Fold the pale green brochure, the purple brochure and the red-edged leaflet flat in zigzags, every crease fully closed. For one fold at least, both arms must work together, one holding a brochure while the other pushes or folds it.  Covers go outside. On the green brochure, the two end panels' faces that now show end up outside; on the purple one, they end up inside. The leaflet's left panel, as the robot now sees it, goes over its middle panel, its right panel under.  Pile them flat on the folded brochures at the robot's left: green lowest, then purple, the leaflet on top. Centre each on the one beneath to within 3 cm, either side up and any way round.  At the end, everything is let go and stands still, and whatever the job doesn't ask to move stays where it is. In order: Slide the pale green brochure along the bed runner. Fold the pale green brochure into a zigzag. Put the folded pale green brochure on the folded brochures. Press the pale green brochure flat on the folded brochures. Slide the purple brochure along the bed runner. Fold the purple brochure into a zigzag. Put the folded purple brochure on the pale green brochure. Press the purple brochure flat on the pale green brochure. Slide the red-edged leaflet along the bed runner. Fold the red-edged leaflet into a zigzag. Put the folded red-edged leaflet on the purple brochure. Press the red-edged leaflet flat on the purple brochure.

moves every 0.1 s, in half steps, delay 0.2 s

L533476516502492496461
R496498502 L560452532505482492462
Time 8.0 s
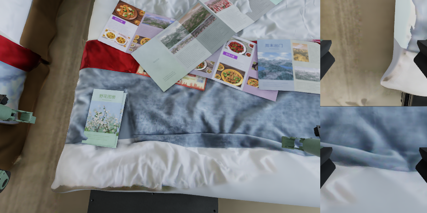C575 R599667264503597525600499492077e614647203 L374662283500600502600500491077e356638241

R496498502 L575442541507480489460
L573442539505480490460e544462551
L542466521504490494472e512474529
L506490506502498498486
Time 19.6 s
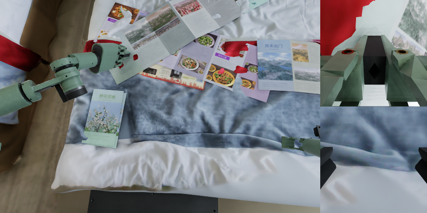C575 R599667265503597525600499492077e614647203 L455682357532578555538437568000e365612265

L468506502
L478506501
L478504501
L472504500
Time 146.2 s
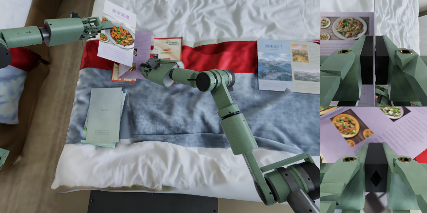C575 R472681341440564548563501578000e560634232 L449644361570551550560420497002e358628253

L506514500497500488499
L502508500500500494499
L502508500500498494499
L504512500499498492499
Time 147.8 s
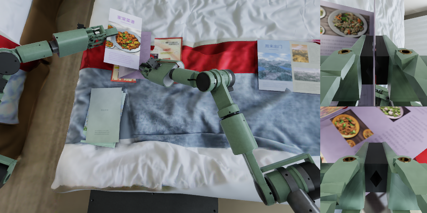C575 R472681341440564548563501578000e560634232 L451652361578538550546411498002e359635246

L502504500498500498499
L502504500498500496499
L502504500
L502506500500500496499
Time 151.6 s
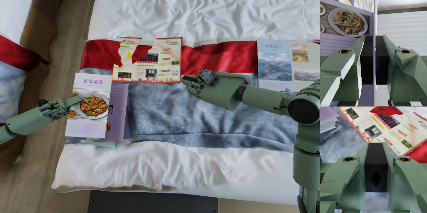C575 R512649312440564548563501578000e590645220 L424655299586512549515401499002e366660183

hold
hold
L506528502500498502499e508500495
L520590505501498510499e519502489
L532632500501500518499e525502488
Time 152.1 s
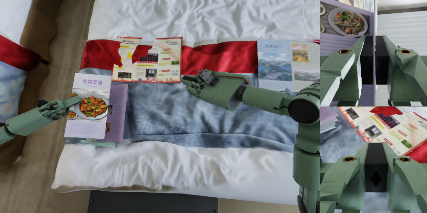C575 R512649312440564548563501578000e590645220 L425655298586512549515401499002e367660182

L530612492499502516499e521500489
L514548495e510500495
L502508500
hold
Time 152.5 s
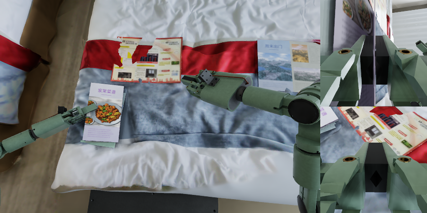C575 R512649312440564548563501578000e590645220 L430677298585521549524403499002e371660180

hold
hold
R470518496496500500500e478502499
R391564481484502497500e424502503
R302604451473502490500e364496505
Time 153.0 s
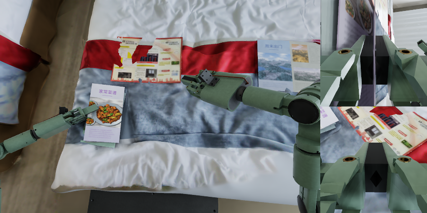C575 R511650311440565547563501578000e587645220 L430677298585521549525403499002e371660180

R252614416477498482500e328484500
R248598393486494475500e321472486
R294566394498494474500e348466480
R371530428505494482500e405474482
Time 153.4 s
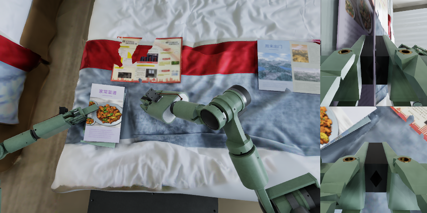C575 R470672299448577536565508576000e562644220 L430677298585521549525403499002e371660180

R450506469504496494500e463490490
R492500495
hold
hold
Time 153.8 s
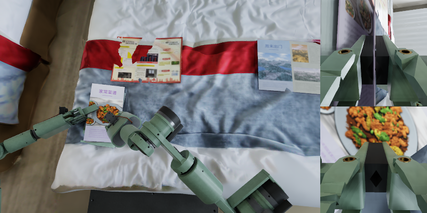C575 R447678286455582535563501578000e543640217 L430677298585521549525403499002e371660180

hold
L500494500500500500533
L500486500500500500533
L500490500500500500527
L500498500502500500509e484498495
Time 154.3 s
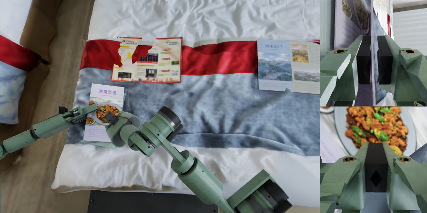C575 R447678286455582535563501578000e543640217 L430676298585521549524403499016e371660180

Le484498495
hold
hold
hold
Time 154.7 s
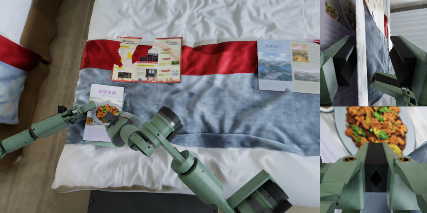C575 R447678286455582535563501578000e544640217 L431674298585520549524403498033e369660180

R500502500
R500504500
R500504500e520494527
R500504500e526492534
R502504506
R500506502
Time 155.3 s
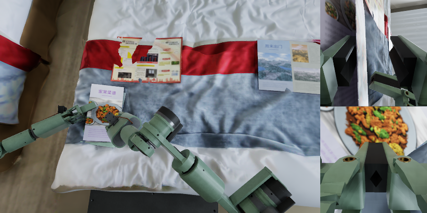C575 R447679286455582535563501577000e545640219 L431675298585520549524403498033e369660180

R500506500
R500504500e518492523
R500504500e520490529
R502504502
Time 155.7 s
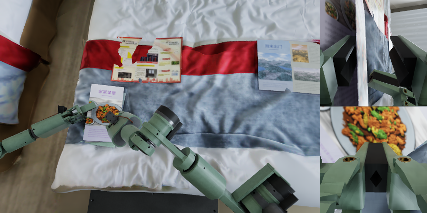C575 R447679287455582536563501578000e547639221 L431675298585520549524403498033e369660180

R502506500
R502506500
R500506500e511494515
R500506500e513492519
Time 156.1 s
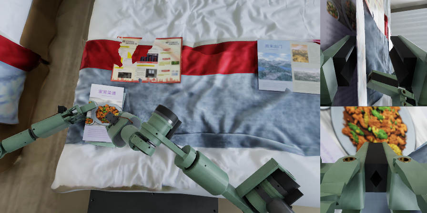C575 R447680286455582536563501578000e550638224 L431675298585520549524403498033e369660180

R502504502
R500500500
hold
hold
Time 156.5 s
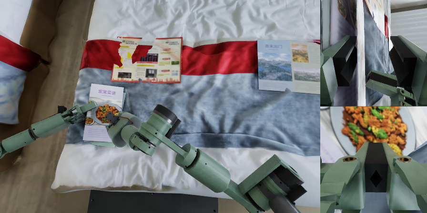C575 R447680287455582536563501578000e551637226 L431675298585520549524403498033e369660179

hold
L465490492e480498493
L402470474e439492482
L394466471e432490478
L445482486e463494488
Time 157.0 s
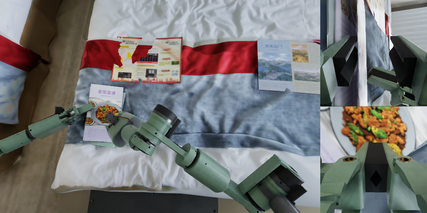C575 R447680287455582536563501578000e551637226 L425673296585520548524403498033e366660179

L488496497
hold
hold
hold
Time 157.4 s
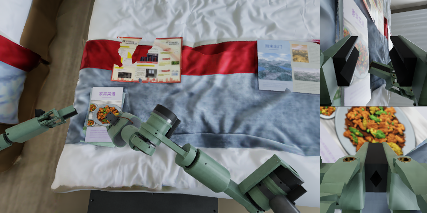C575 R447681287455582536563501578000e553638226 L414670294585521549525403498033e358659176

R536478504507506508500
R571454505515512515500
R589454506517516515500
R584454504515516515500
R586452504515514515500e586530472
R584452504515514515500e582524470
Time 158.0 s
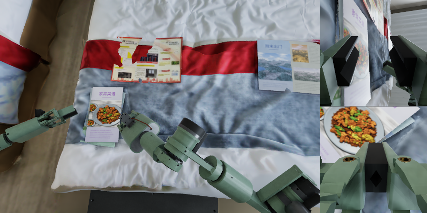C575 R460672287451573547570500572000e566645221 L414670294585521549525403498033e358659176

R587450506517516515500
R584452504517514515500
R550474503509508509500
R514496501
